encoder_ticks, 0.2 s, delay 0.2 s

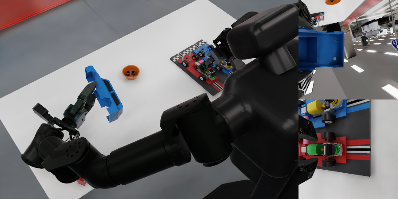R joints -66 -64 93 -110 64 -23 49, 447 -246 48, 41 2 -91, -4 100 1, 36. L joints -47 52 -62 -52 103 45 -72, 504 231 208, 37 -91 16, -29 5 96, 80. Camera -280 566 1170, 51 -36 -78, -59 -81 -1
1294,1322,3103,796,2778,1783,2608,36,1509,2637,1344,1460,3219,2562,1225,80

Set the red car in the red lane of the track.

1276,1298,3079,744,2724,1783,2624,84,1570,2652,1385,1339,3374,2583,1397,68
